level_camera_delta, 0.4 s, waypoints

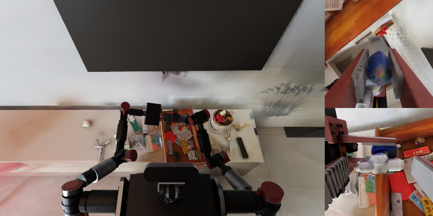R 37 993 610, -33 77 54, 94 34 8, 64. L 31 1023 638, 96 27 4, 12 -54 83, 20. Camera 1236, -1 82 57, 100 1 0

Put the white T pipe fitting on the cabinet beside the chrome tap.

R504477493500500500499 L498485499500500500493
